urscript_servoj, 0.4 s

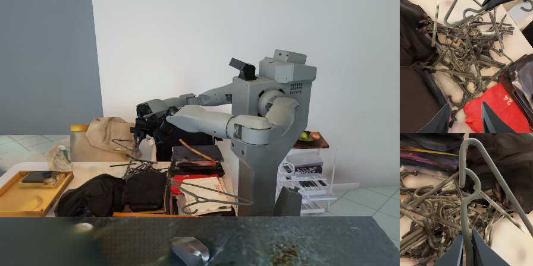R joints -52 -59 53 96 -29 -30 53, 649 -209 226, 31 63 -71, 95 -26 17, 10. L joints 95 48 -94 -108 110 50 -9, 580 6 321, 23 -58 -78, -80 -57 19, 32. Torso joints -343. Base. Head -6 64. Camera 980 1618 963, -34 -88 -34, -93 36 0
servoj([-0.9076, -1.0258, 0.9231, 1.6805, -0.5018, -0.5189, 0.9317]) # right
rq_move(228) # right
servoj([1.6543, 0.8394, -1.6324, -1.8928, 1.9265, 0.8811, -0.1538]) # left
rq_move(164) # left
set_torso([-0.343])
set_base([0.000, 0.000, 0.0000])
set_head([-0.1026, 1.1083])

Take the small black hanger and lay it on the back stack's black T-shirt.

servoj([-0.8970, -1.0459, 0.9231, 1.8040, -0.4990, -0.5644, 0.8983]) # right
rq_move(255) # right
servoj([1.6880, 0.8199, -1.6847, -1.8396, 1.7319, 0.8811, 0.1033]) # left
rq_move(162) # left
